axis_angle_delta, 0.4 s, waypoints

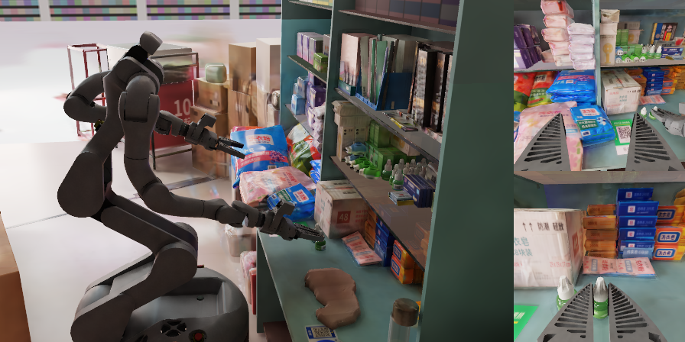R 610 -46 55, 92 11 -37, 12 -99 0, 25. L 339 261 303, 92 0 -39, -1 -100 -2, 119. Base. Camera 217 -1794 966, 8 94 -34, 100 -9 0

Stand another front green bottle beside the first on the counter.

right position: 0.0 0.3 0.0; rotation: -0.40 -0.10 0.91 0.4; gripper: 1.8
left position: 0.0 0.0 0.0
